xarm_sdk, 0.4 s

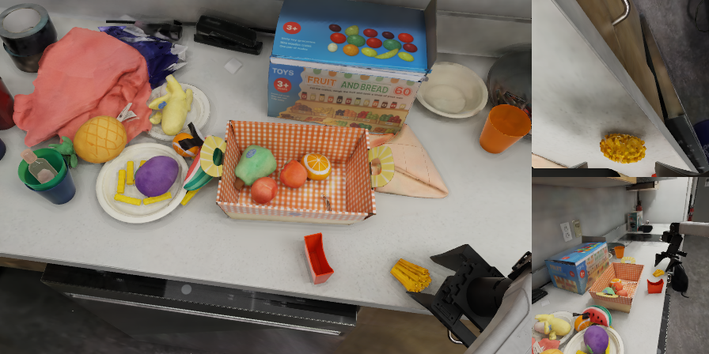R 421 -234 45, 26 31 -91, -84 54 -5, 74. Camera 156 -1 769, 50 6 -86, 13 -99 0
arm.set_servo_cartesian([421.4, -233.8, 44.5, -176.6, 23.7, -121.1])
arm.set_gripper_position(850)

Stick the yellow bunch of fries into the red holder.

arm.set_servo_cartesian([420.4, -234.1, 20.5, -179.4, 24.9, -121.7])
